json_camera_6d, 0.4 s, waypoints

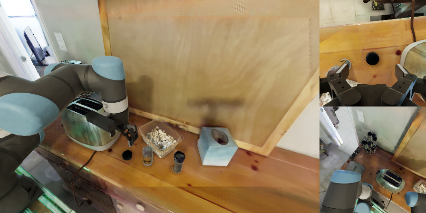R -148 127 502, -6 81 58, -87 -32 36, 85. Camera 533, 5 -82 -57
{"arm": {"position": [-0.148, 0.127, 0.502], "rotation": [-0.481, 0.485, -0.731, -0.875, -0.319, 0.364], "gripper": 0.085}}

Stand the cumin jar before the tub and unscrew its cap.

{"arm": {"position": [-0.149, 0.123, 0.499], "rotation": [-0.481, 0.484, -0.731, -0.875, -0.321, 0.364], "gripper": 0.085}}
